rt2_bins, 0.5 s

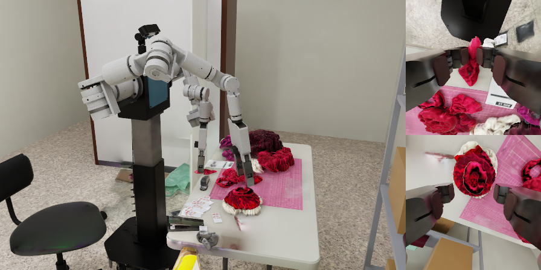R 617 -205 143, 15 9 -99, -53 85 0, 101. L 295 70 8, -6 -2 -100, -27 96 0, 27. Camera 955 -1672 900, -33 88 -34, 94 35 0

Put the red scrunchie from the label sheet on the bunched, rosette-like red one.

0 128 128 128 128 128 128 0 127 131 128 127 129 102 188
